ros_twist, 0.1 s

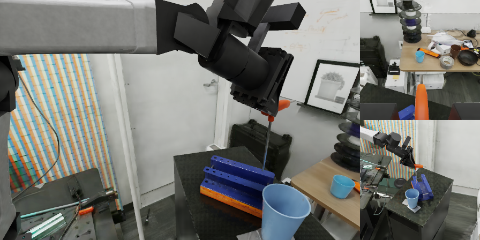R 528 -87 310, 89 1 -46, 1 -100 1, 15. Camera 205 -315 458, 42 80 -42, 88 -47 -2

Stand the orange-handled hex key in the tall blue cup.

twist: {linear: {x: 0.000, y: -0.080, z: 0.004}, angular: {x: 0.00, y: -0.04, z: -0.33}}
gripper: {position: 0.000}
